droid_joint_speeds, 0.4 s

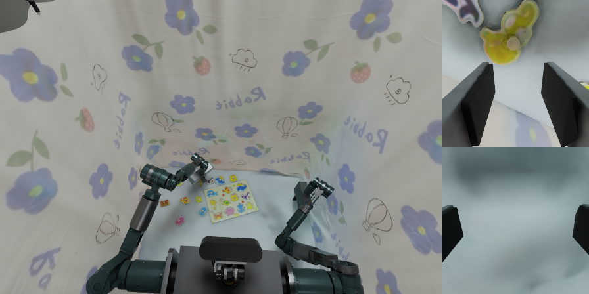R joints -68 105 121 -115 -27 127 48, 422 -405 77, -4 5 -100, -100 0 4, 80. L joints -32 110 87 -70 15 -42 -76, 594 199 61, 25 24 -94, -71 70 -1, 34. Camera -71 21 1251, 62 3 -79, 5 -100 0

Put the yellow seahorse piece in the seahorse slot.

[0.00, 0.00, 0.00, 0.00, 0.00, 0.00, 0.00, 0.00, 0.22, -0.09, -0.09, 0.16, 0.30, 0.01, -0.18, 0.58]
